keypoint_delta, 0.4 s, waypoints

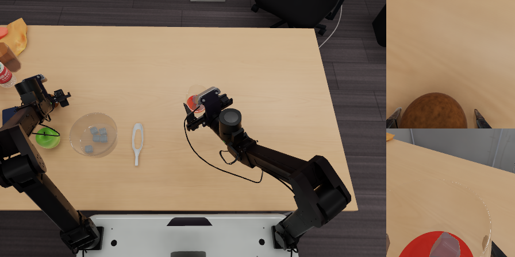R 22 751 434, -54 23 81, 83 0 56, 79. L -525 872 495, -27 76 59, 91 0 42, 60. Camera 904, 1 91 40, 100 -1 0

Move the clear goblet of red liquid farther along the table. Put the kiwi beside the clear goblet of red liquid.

R500500500511500508489500492 L498501501484501490522502509
